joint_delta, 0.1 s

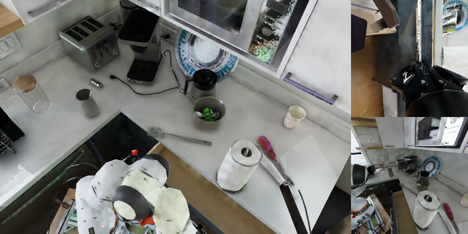R joints -59 30 -47 -143 86 95 -67, 85 -410 -75, 88 -12 -47, 43 -23 87, 16. Camera -168 -367 1176, 55 14 -82, 24 -97 0

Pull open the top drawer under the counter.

R470519487508471487477484
